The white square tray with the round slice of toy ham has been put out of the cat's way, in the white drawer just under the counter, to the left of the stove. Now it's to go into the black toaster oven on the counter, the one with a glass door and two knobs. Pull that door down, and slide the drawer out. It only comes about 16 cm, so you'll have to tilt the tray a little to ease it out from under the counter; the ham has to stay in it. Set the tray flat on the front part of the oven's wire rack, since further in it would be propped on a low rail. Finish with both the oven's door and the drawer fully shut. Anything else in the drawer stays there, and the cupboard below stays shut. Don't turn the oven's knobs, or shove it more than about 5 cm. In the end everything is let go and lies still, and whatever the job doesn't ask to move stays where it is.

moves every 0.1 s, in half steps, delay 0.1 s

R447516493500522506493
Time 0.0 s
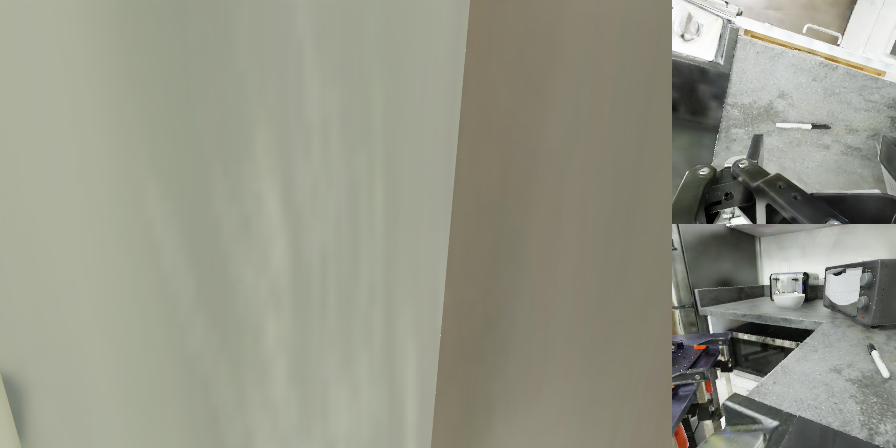C529 R547553472491600502409493459088e596479358

R393532484501544515493
R344546478501562522488
R324554473500570523493
R320556473499574525488
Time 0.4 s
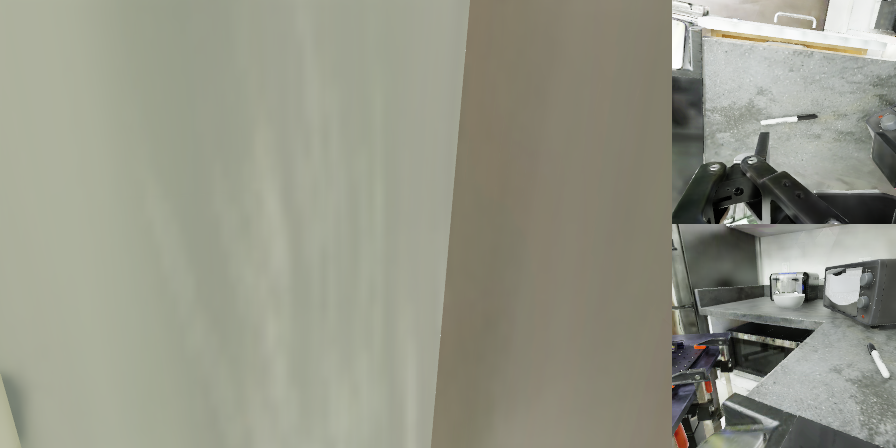C529 R525559469483598507402484486073e593478359

R324556475499578525494
R327554476499578525488
R327554476498578527492
R327554478500578528487
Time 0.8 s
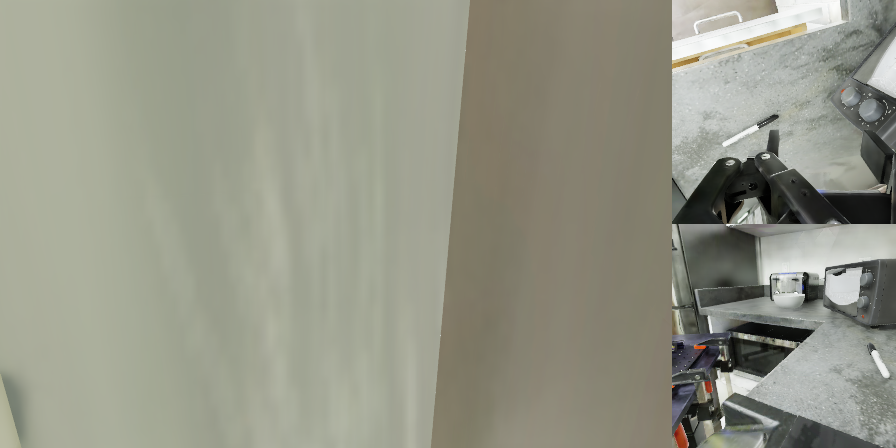C529 R499567465475596516407472523059e586477363

R325554477498578527493
R333554478498574527488
R342556484500568523493
R366556493499554519495
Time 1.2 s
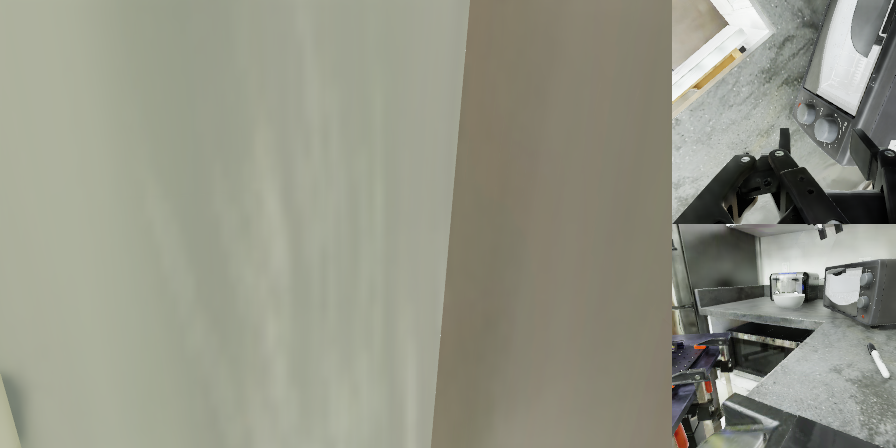C529 R474576459471592526425461553046e577478369

R382554496499540515500
R401554502498526510500
R414554502498516506500
R440538507498508506500
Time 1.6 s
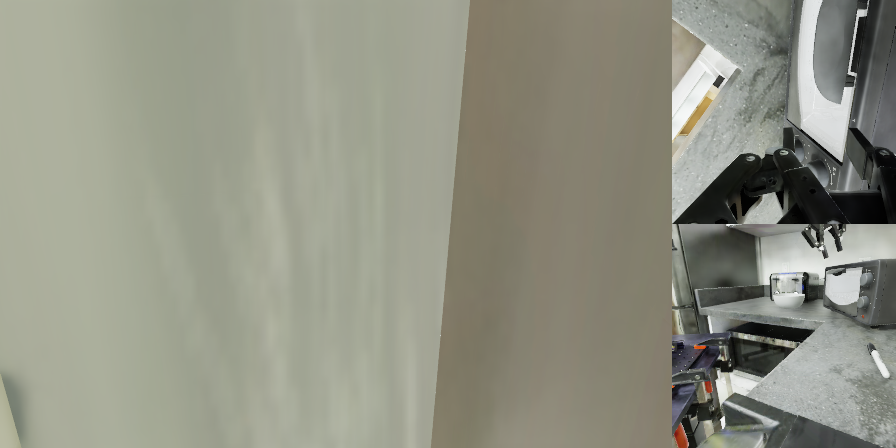C529 R461585456471591529433459562046e569479377

R460518511499504504500
R477502515
R486492514
R489490511
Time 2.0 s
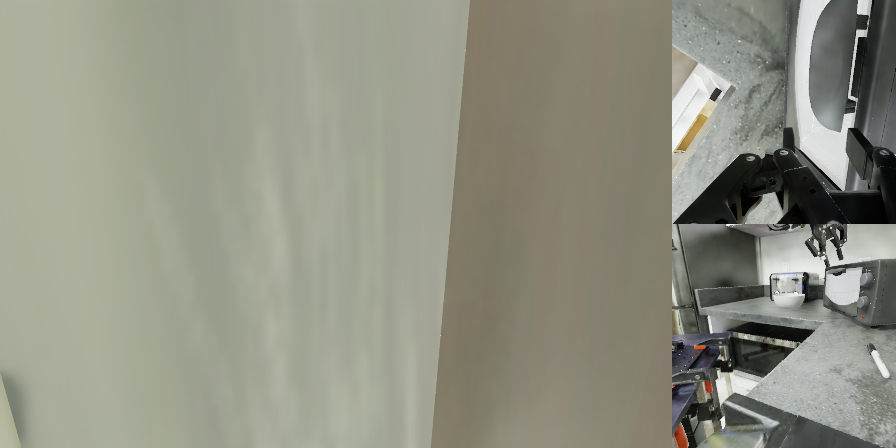C529 R458587457470591528434459563046e567480381

R490492509
R491496507
R494498504
R497502503
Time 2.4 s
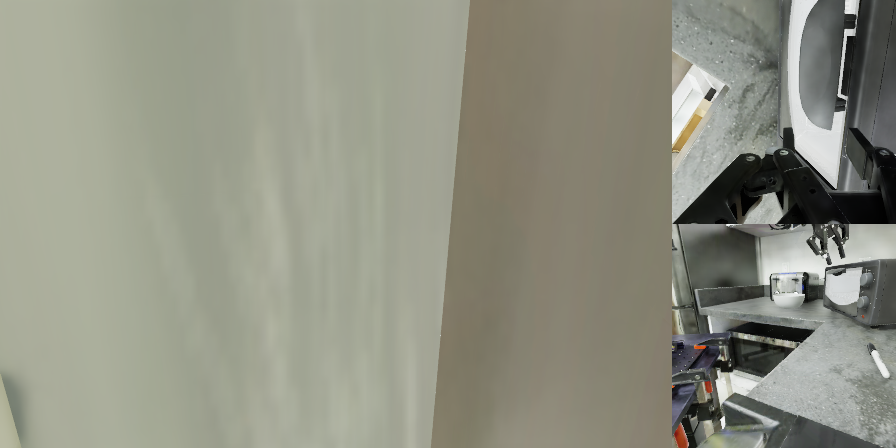C529 R457586457470591529435458563046e566480382

hold
hold
hold
hold
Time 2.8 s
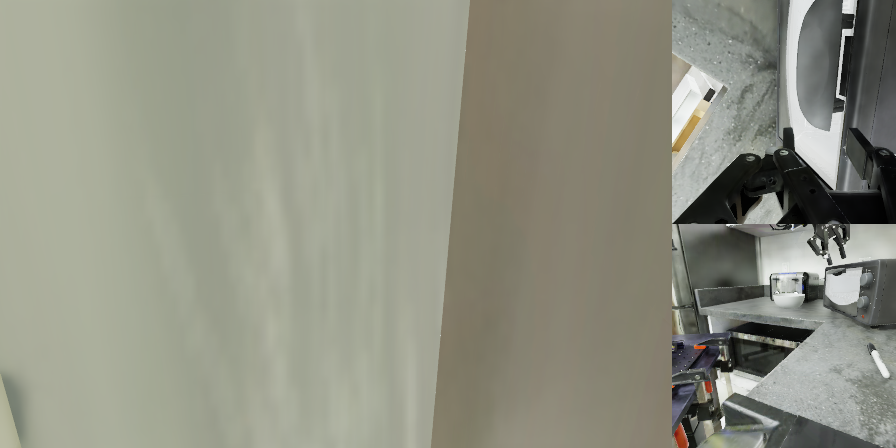C529 R457586458470591529435458563046e566480383

hold
R503512510
R503524520
R503524520
R494526521
R486524520
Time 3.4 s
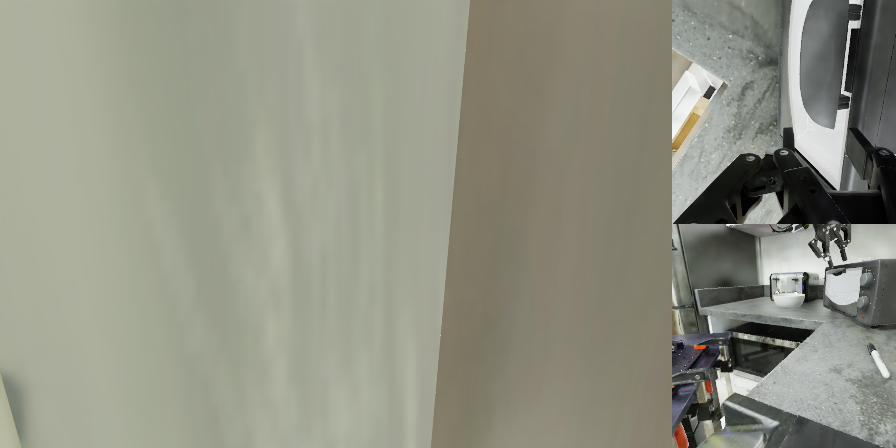C529 R457590460470591529435458563046e565481385

R485524518
R486524514
R489522513
R490520509
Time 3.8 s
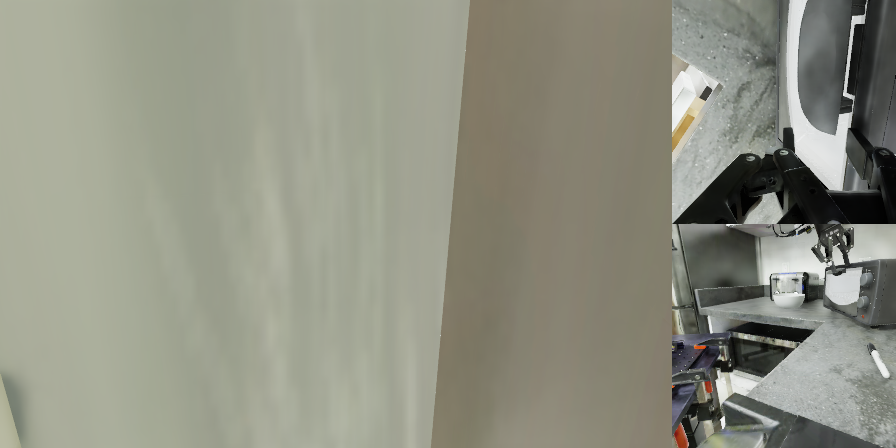C529 R456593461471591529435459563046e563482388

R490520509
R489520511
R489518511
R488510510
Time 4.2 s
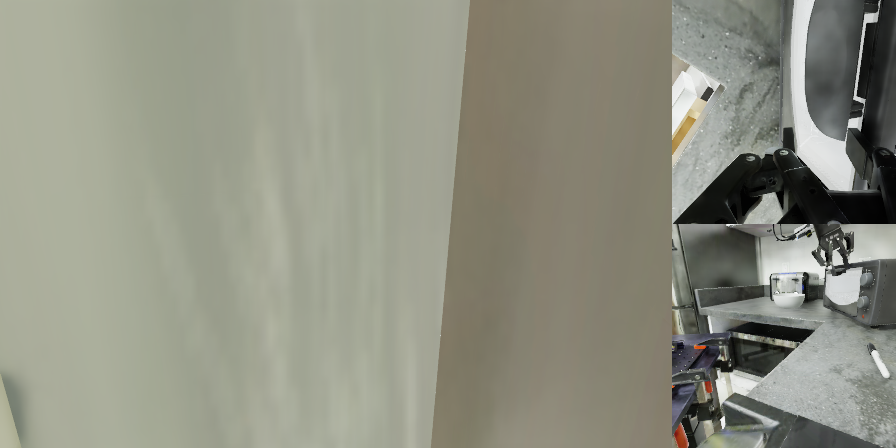C529 R456595462471591529434459563046e562483390

R488506510
R488506510
R488506510
R488506510
R488506510
R488506510
R488506510
R498508499
R511512489502500505500
R522514476502500505500
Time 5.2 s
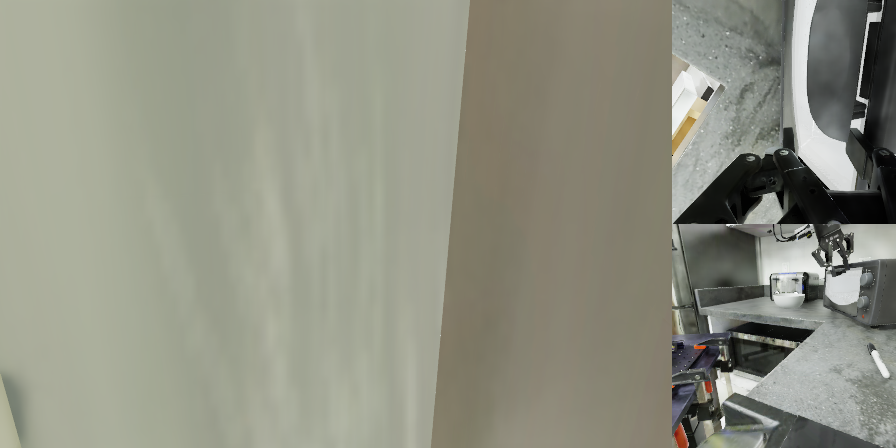C529 R456596461470591530435458563046e562483390

R534518466502500505500
R547520455504500506500
R561526444
R573532431504500501500
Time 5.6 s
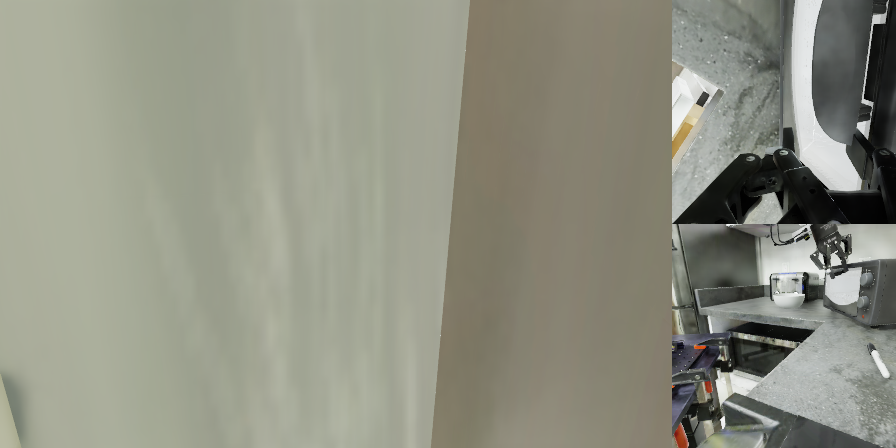C529 R457597460466589531437454562046e563482389

R582538424503500499500
R572536433
R558530447
R544522461
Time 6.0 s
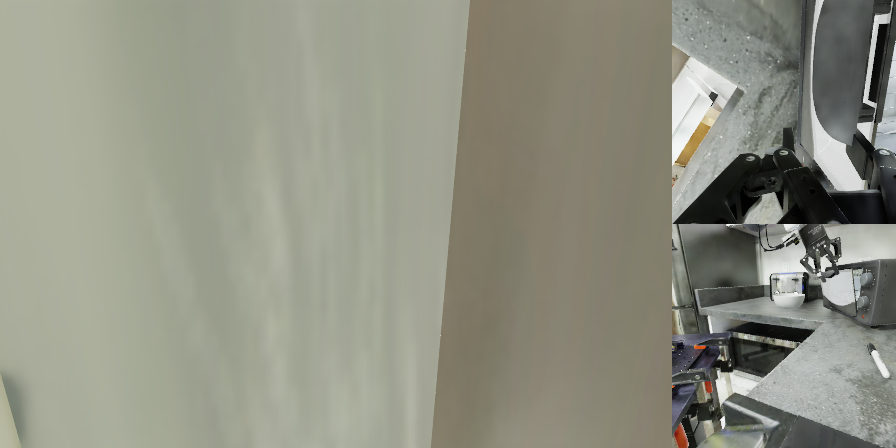C529 R464600454465588533437452561046e566481385

R535516470
R535494468
R542474462
R545454459498500495500
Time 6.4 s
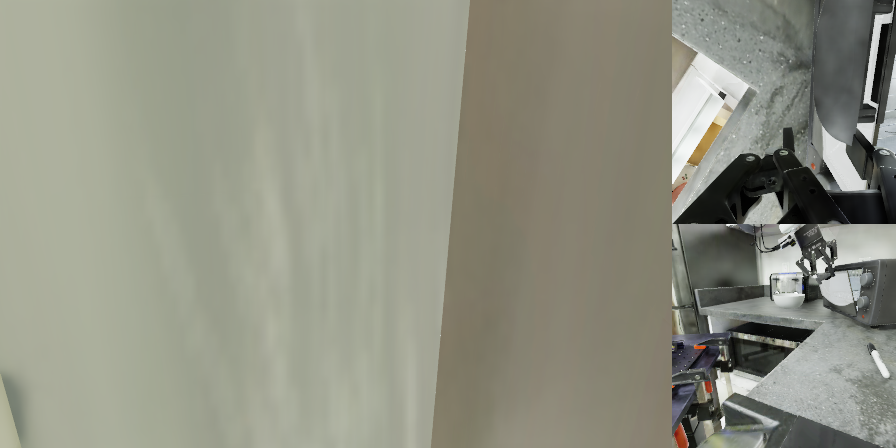C529 R466600451465588531438453563046e568480381

R547436460
R542446469502498494500
R534460478502498494500
R511482506498498493521
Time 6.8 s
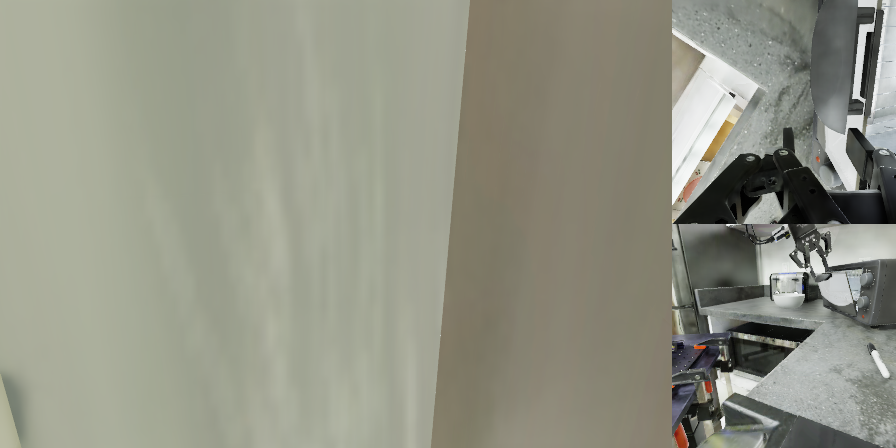C529 R468593448466589532438454563047e571478376

R487498529495498490521
R465506547492498488540
R445510561490496488531
R451542552493494491522
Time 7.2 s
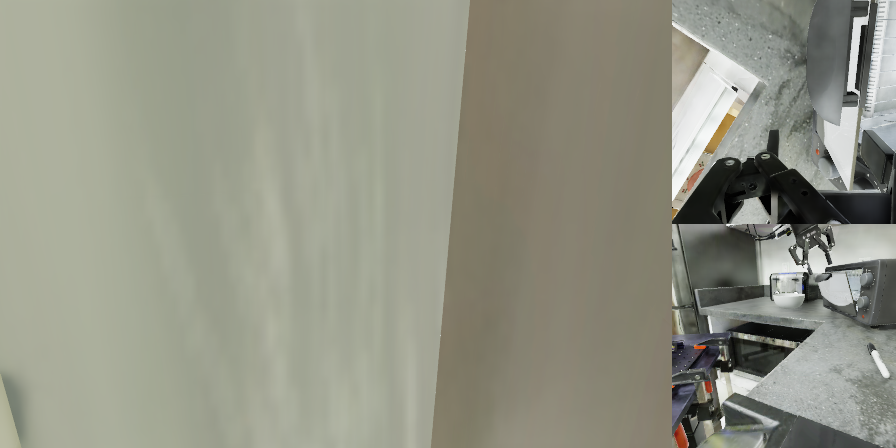C529 R467593451470590531437457565075e570479377

R462572539496494494513
R478596526497496497505
R480604518
R500578494494500498500
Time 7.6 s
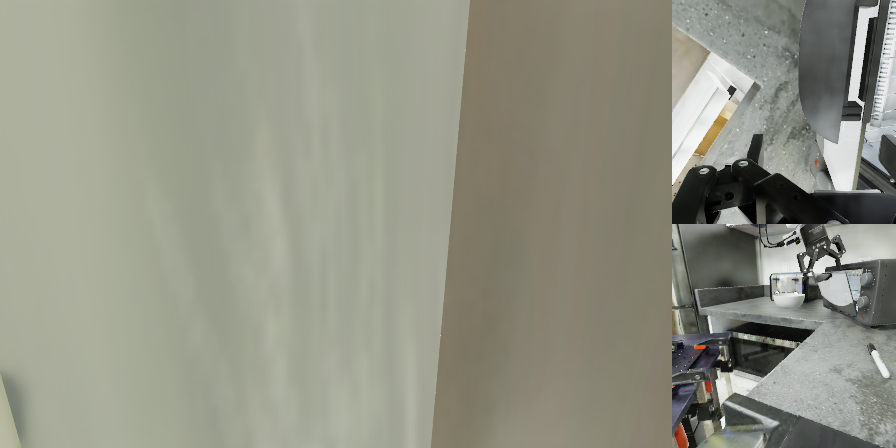C529 R465607455473592528434461564088e563482387

R519548471491500495500
R536526454487500489500
R555522437483500483500
R571538424477496476500
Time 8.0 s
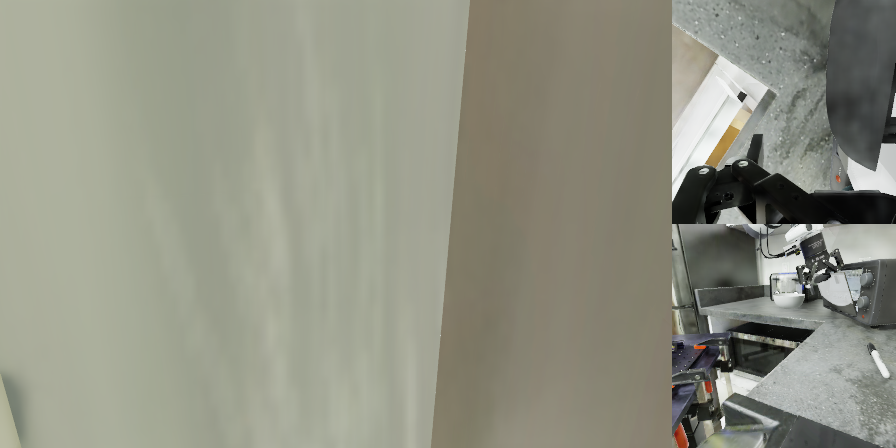C529 R466611453474593525435464567088e561483390

R580550417476494472500
R579562421477494475500
R574572427479494475500
R560570441482494480500
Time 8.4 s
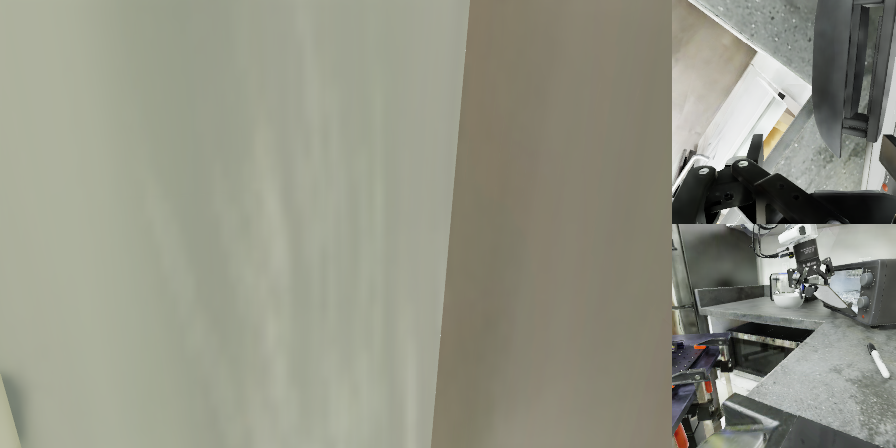C529 R475618444485598515432478570088e561483389

R550570452485496484500
R537566463488496487500
R531564469489496489500
R524548477492496493500
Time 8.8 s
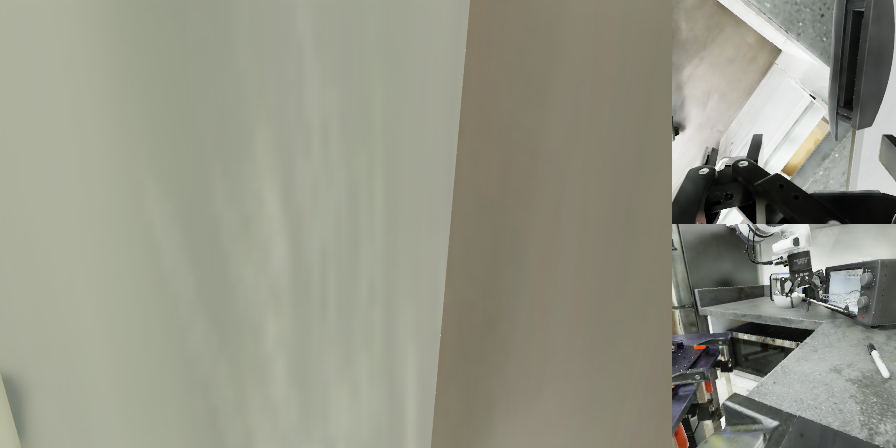C529 R478626440489599511430485570088e560484391

R519534484494496493500
R515522489495496496500
R511514493
R511512493
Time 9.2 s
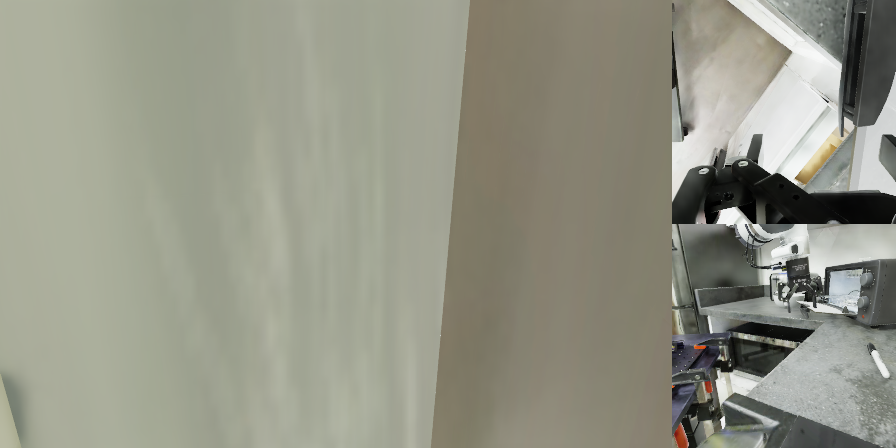C529 R479628439490599509430486570088e559484392

R510512495
R508510495
R506508496
R503504497
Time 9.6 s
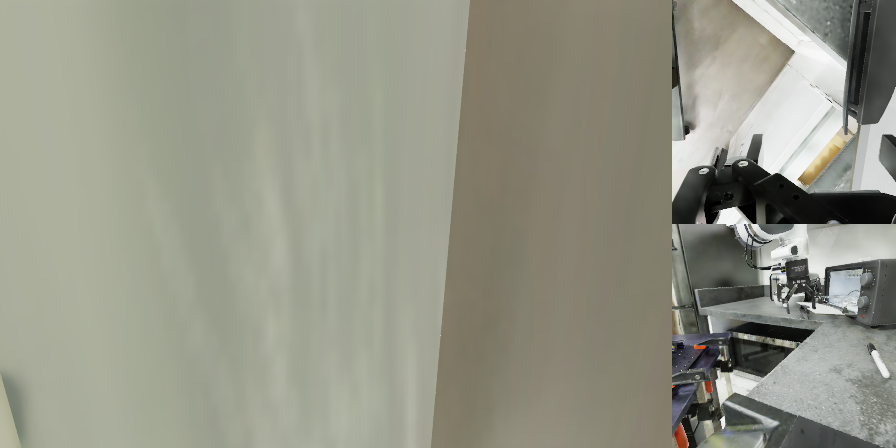C529 R480629438491599509429487569088e559484392

R503504497
R503504497
R510470491498480499500
R516434485499460497500
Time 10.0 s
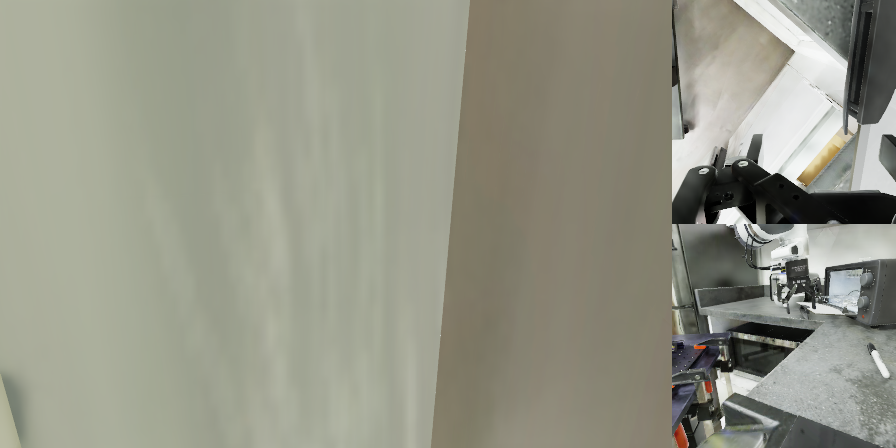C529 R480629438491599508427488568088e560484391

R532426478502442494500
R546422481505434491500
R565446481509428486500
R577472482509424482500
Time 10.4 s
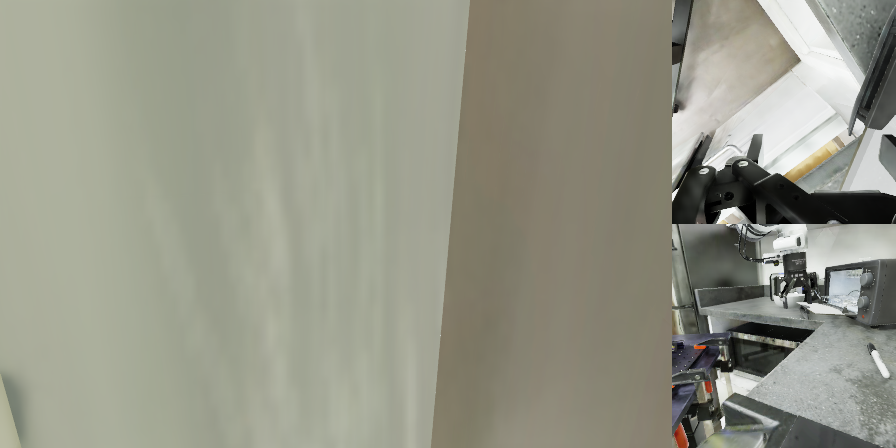C529 R484623435492600505409491541088e563482386

R584492482510422480500
R583502484510422480500
R583506488510420478500
R582504492512420479500
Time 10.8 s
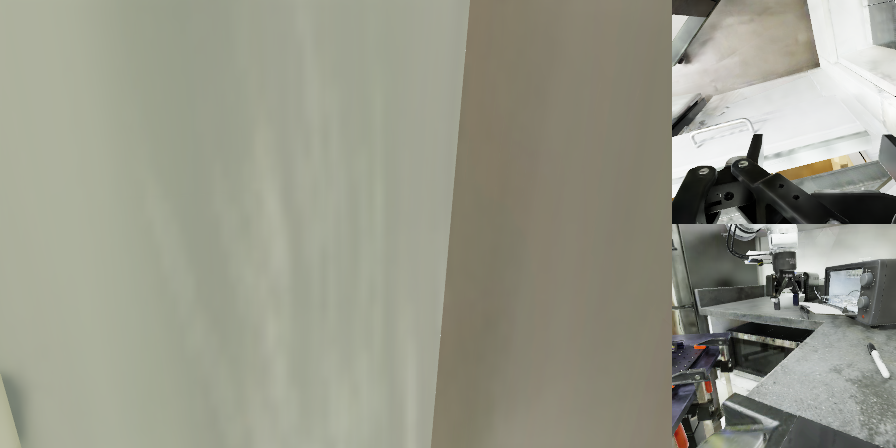C529 R496626431500600505400500502088e566480382

R581504496514420480500
R580504498513420481500
R577504499513420483500
R575504498513420483500
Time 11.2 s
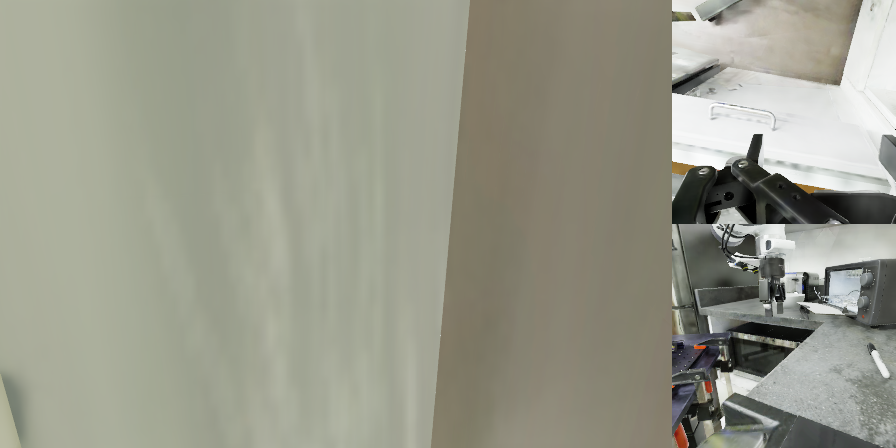C529 R508630428509599509408512462088e568479380

R573506499514420484500
R570506501514420486500
R564512505513424488500
R561516508513426488500
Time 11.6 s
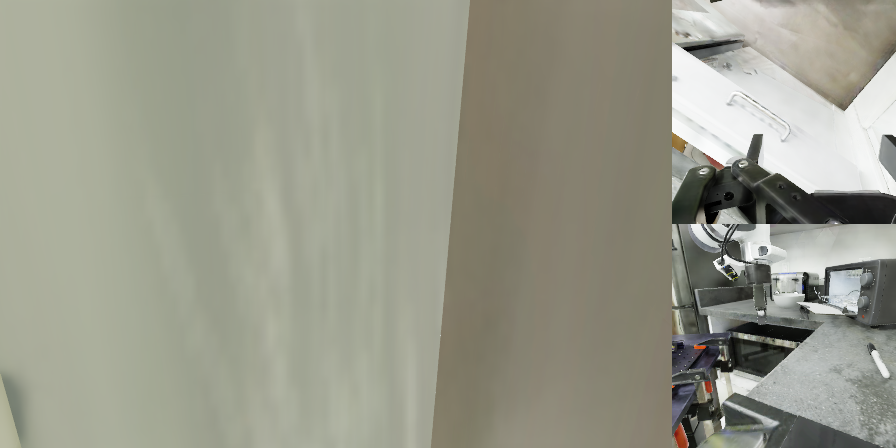C529 R519635425513598518433522429088e570479379

R553526513514430490500
R543536516514434492500
R531554520514442497500
R522568521511446498500
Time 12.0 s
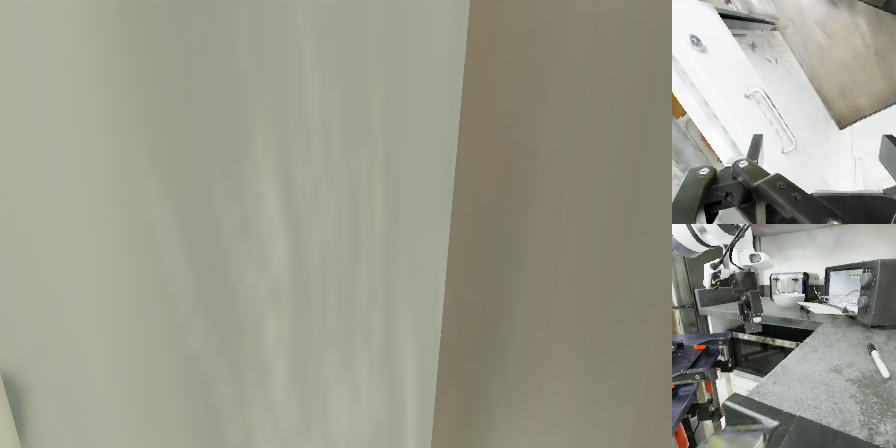C529 R529639426513595530465532412088e569480384

R508584529513450500500e458546630
R499594538512454502500e450560639
R493602547514456503500
R488608549513458505500
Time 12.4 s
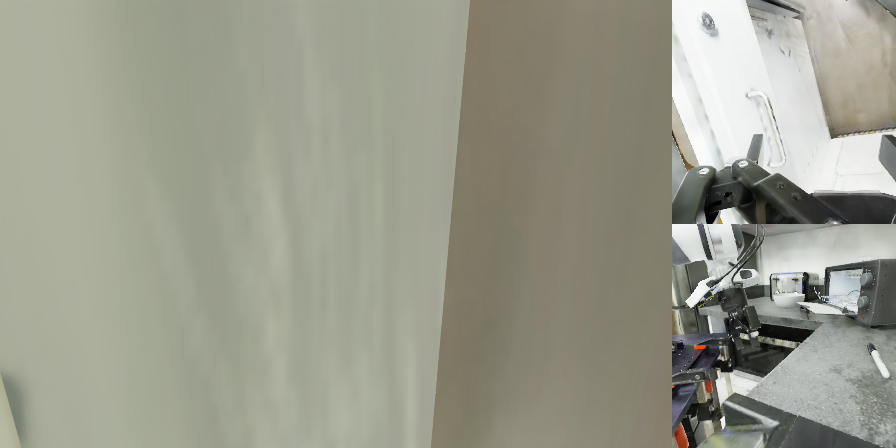C529 R535652428504592539495539408088e564487400

R487608546513460505500
R488608544513460505500
R483578534509474505500
R479548526504488508500
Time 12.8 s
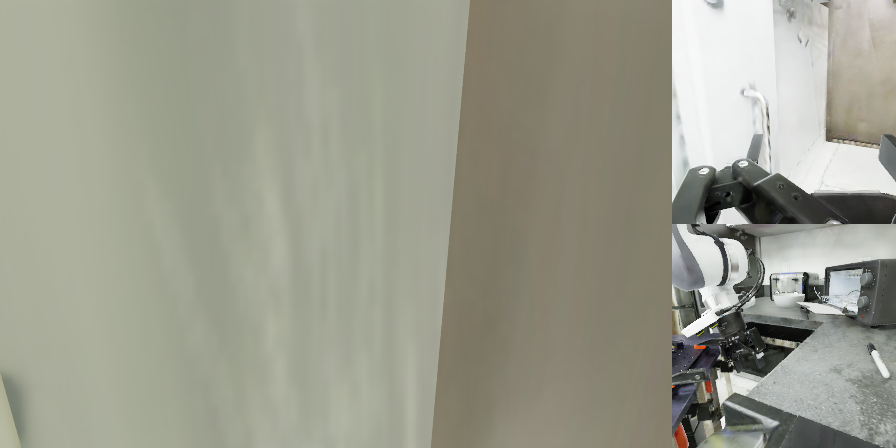C529 R536665432497590544513544411088e560495413

R476522523502498507500
R476502525504502508500
R479494526504502508500
R481492523504502508500
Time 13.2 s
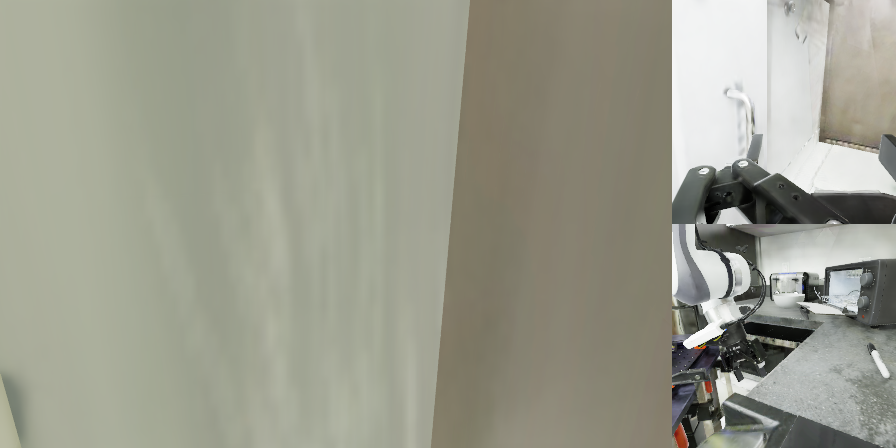C529 R535669432496590544515544411088e558499419

R485492518504504508500
R491494512502504505500
R494496504
R496496500
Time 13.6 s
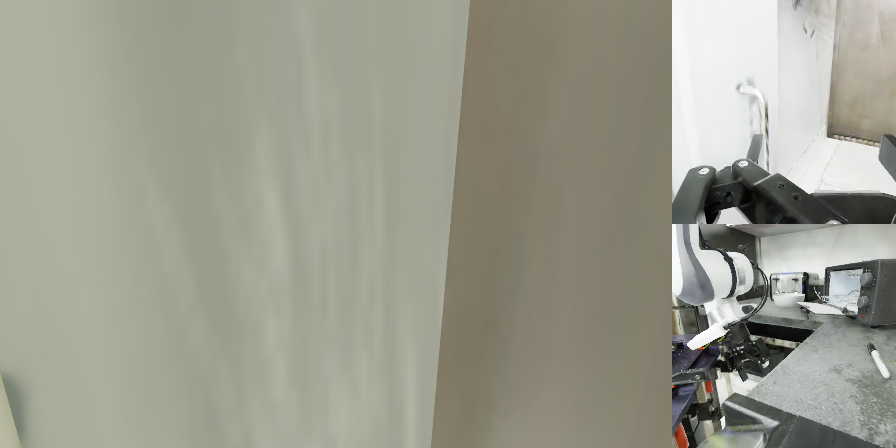C529 R534668435494589545512545412088e558499419

R496496499
hold
hold
hold
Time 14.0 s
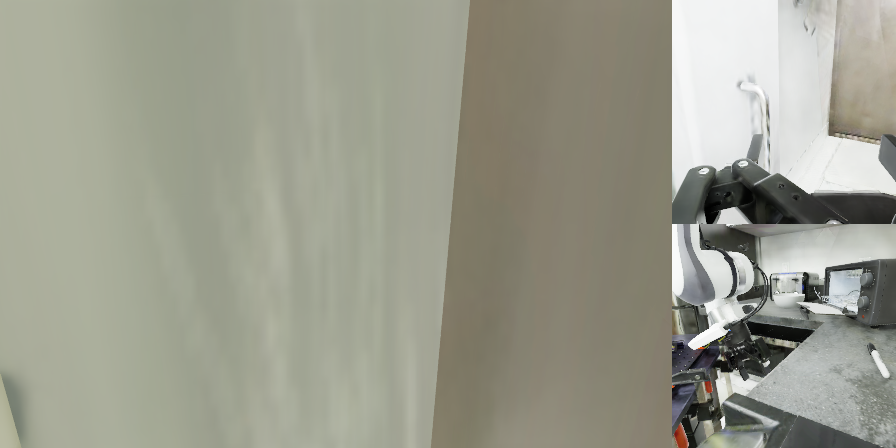C529 R533668435494589545512546412088e558499419

R503498499
R503498499
R503498499
hold
R503498499
R503498499
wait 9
R494512515
R489526530
R485538539
R485552541
R491564535494498498500
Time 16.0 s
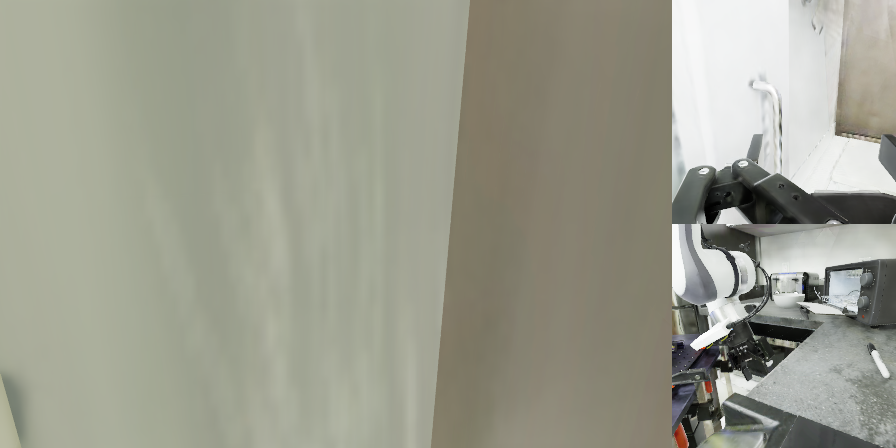C529 R532668439493588547510547413088e558500420

R497572526491496497500
R499578519489496496500
R500580513487496495500
R500566506487496495500
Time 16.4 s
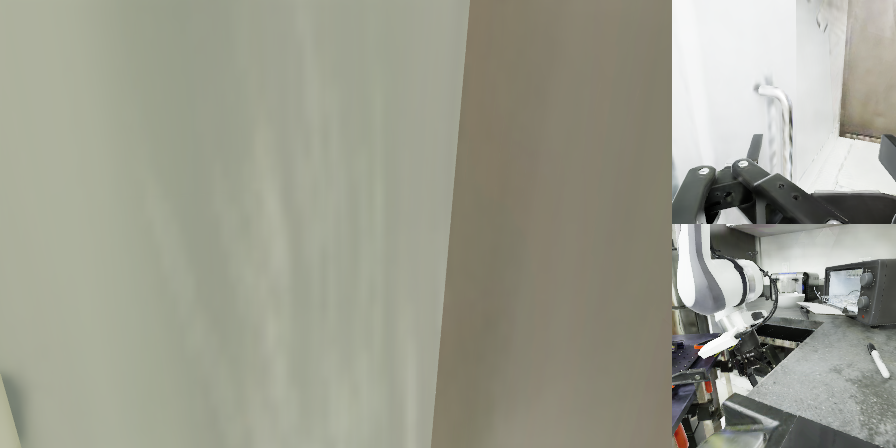C529 R531674442493589546510546412088e558505425

R499552502489496496500e502548541
R502538490489494496500
R503526480489494496500
R501518468487494495500
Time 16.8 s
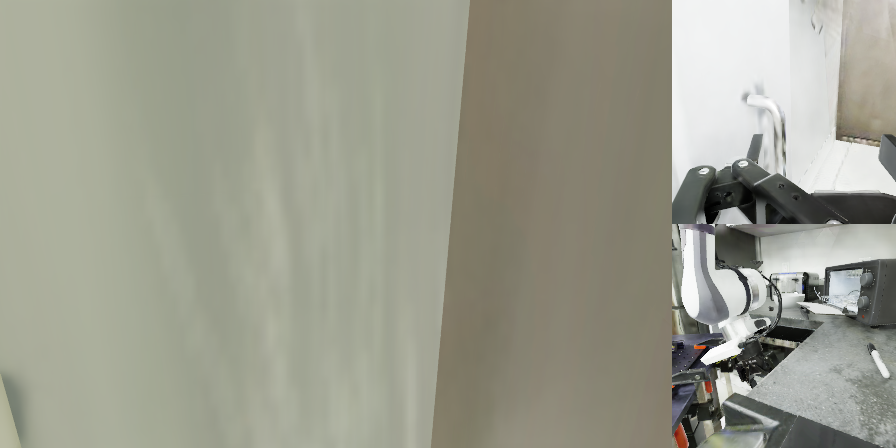C529 R531677443494590544510544411088e558509428

R501514462486494497500
R505512453487494495500
R508510443489496496500
R511508430489496496500
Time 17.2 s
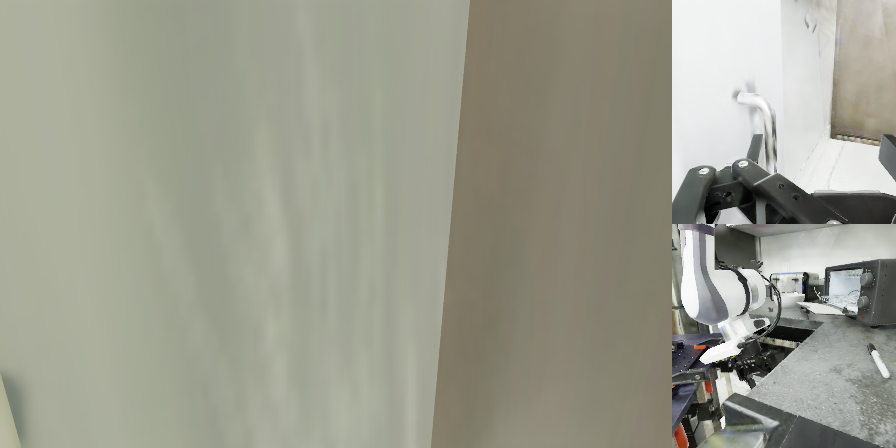C529 R531677440494590542510543410088e558509428

R511508419489496496500
R511480425489496496500e508478484
R509454435491498497500e516452463
R506422449488506498500
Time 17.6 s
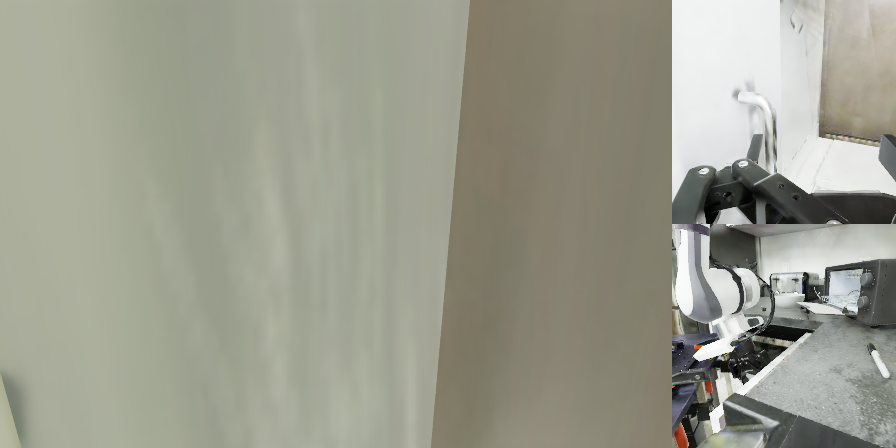C529 R532676433494592540511540409088e559506425

R508398462485514499500
R508376478477530498500
R508360490472544500500
R505354498469554503500
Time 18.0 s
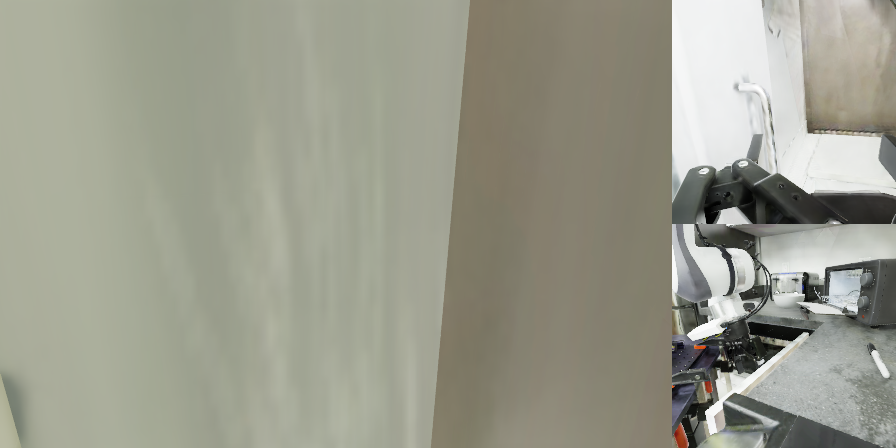C529 R533663427500596529498529404088e563495415

R504352501470558506500
R503370510473562509500e561414324
R499382515477566511500e550428316
R496404533480576514500e536446347
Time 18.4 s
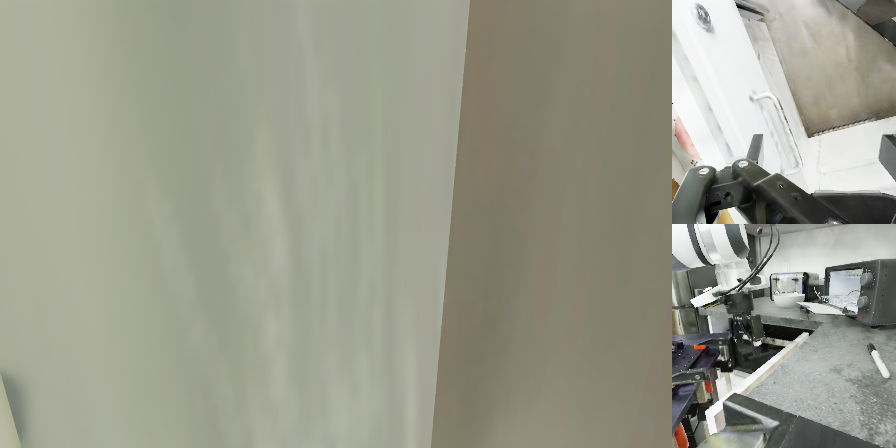C529 R534647427507598516470518406088e569484398

R494416551483586517500e530460374
R496426569487596519500e523472404
R499436583489604519500e519480432
R502446591489608519500e514488458
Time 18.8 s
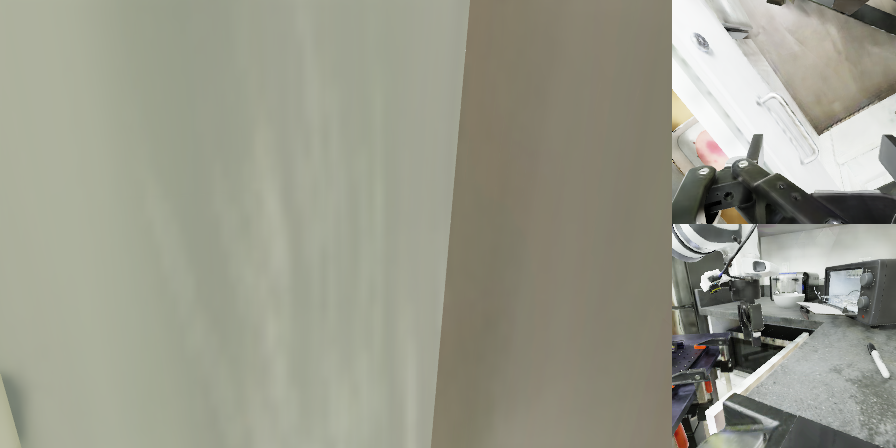C529 R532641432507599510446512417088e571480389

R502456592490606515500e507494481
R497464588491598514500
R488472585492586510500
R483482579493578508500
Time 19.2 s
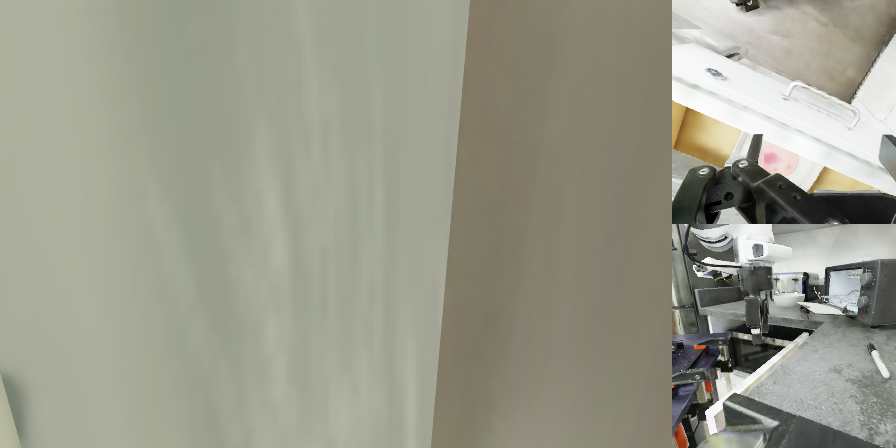C529 R534634445502600503409504459088e573479385

R482486577493576508500
R483496558493554506500
R487504540492532504500
R488510526493516502500
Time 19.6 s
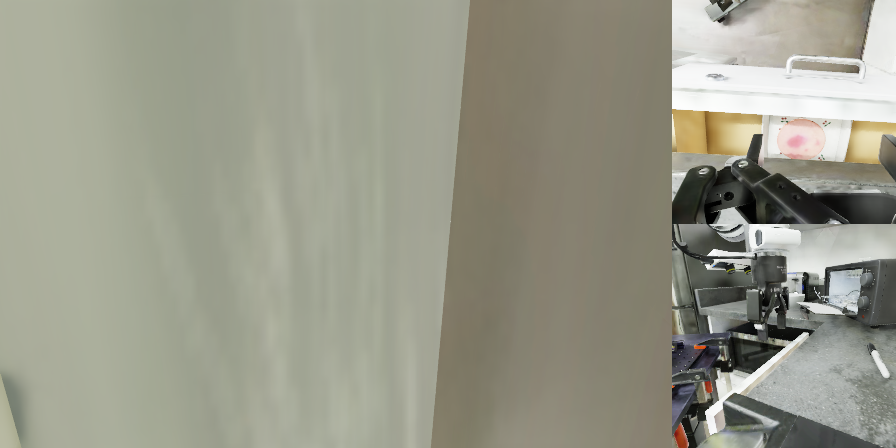C529 R533632451500600502401500483088e573479386

R489512519494508500500
R489512517496506500500
R489510517
R490510515
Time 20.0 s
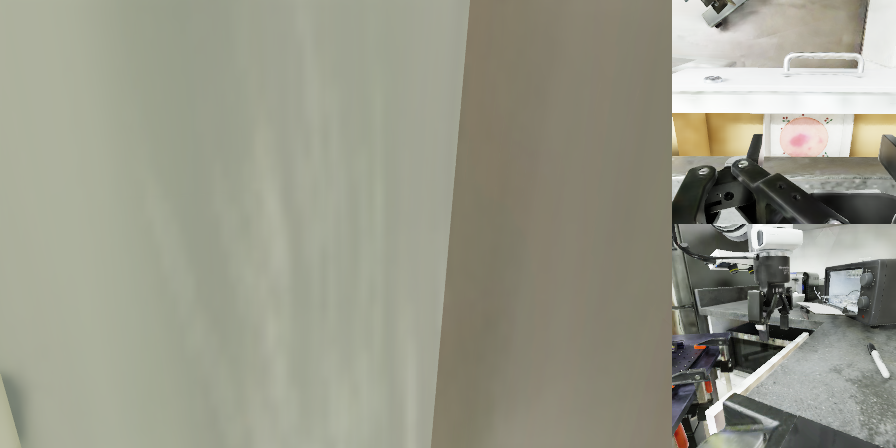C529 R533632452500600501401500486088e573480387

R492508510
R494506504
hold
hold
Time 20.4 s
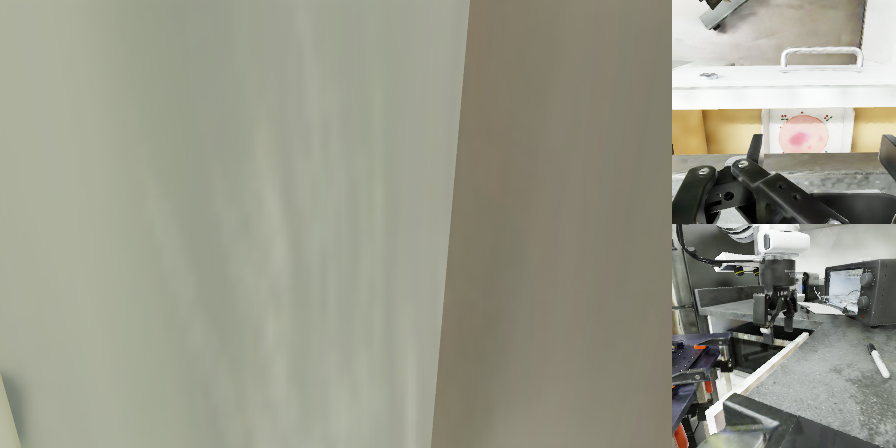C529 R532634453500600499401500487088e572481390

R500496496
R499494497
R501494498
R503494499
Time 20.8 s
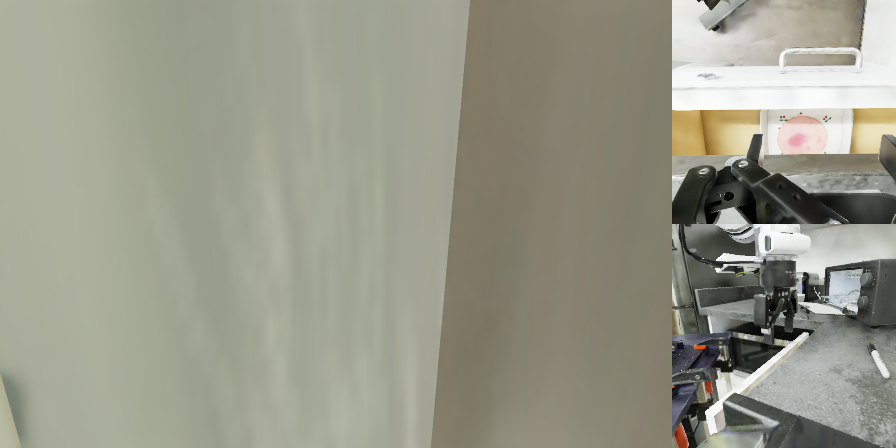C529 R532634453500600499401500487088e572481390

R503494499
R503494499
R503494499
R503496499
R503496497
R504498495
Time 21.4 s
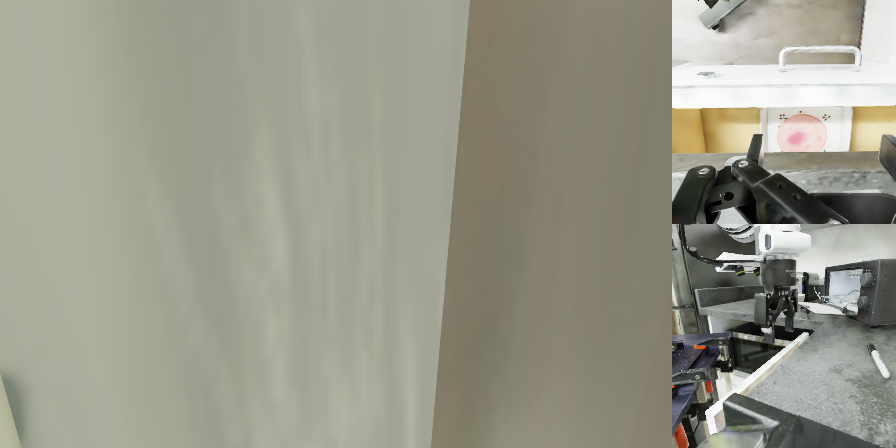C529 R531633454500600500401500487088e572481390

R504500495
R502502494
R501502496
hold
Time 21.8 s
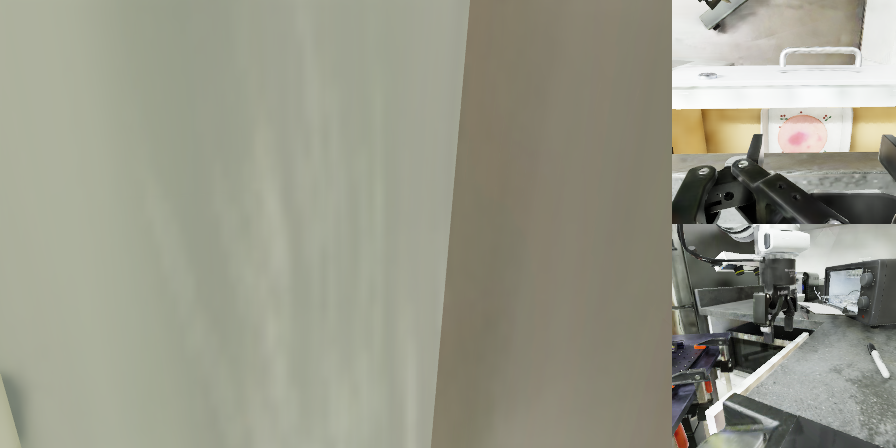C529 R532633453500600499401500487088e572481390

hold
hold
hold
R481520506500498500475
R460538509500498500475
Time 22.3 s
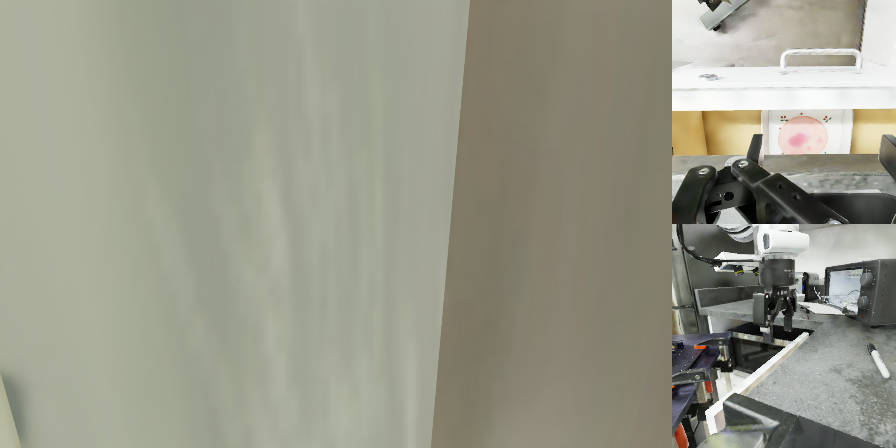C529 R532633453500600499401500486085e571481390

R442558513500498500460
R428574520502498501463
R436586523500500500464
R447594523500500500473
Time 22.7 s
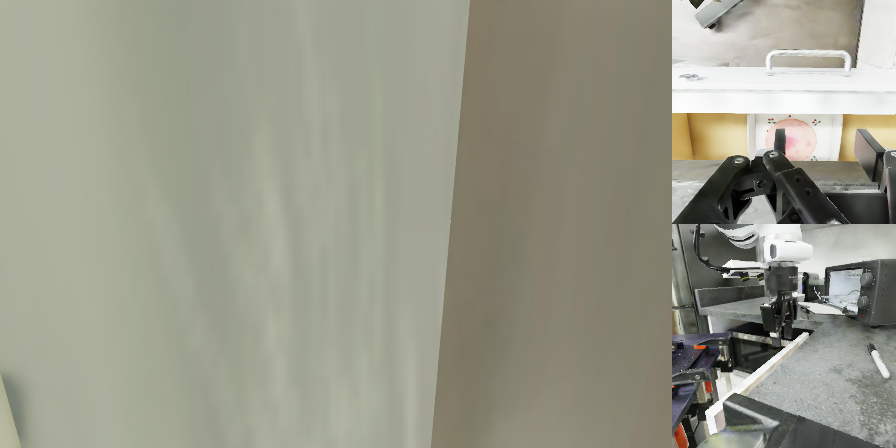C529 R524640452500600500401500484043e567484397

R464598521500502500482
R477598517500502500491
R485576505
R489554496
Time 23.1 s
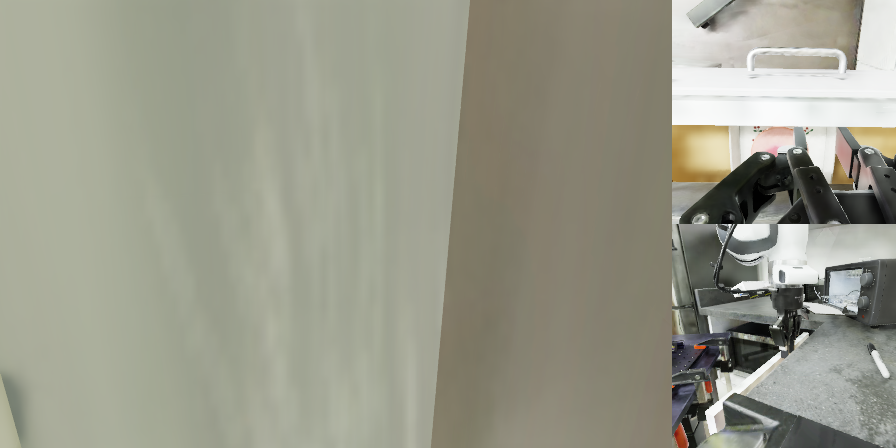C529 R522649452501600499401501485030e562488404

R491534484
R493522472
R497518450
R504518427
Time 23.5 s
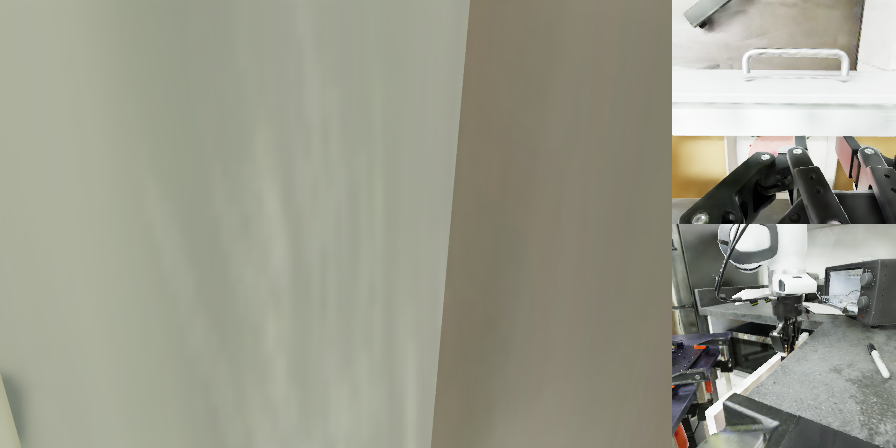C529 R522651451500600500401500485030e560490406

R508516409
R512512398
R513508402
R514506411
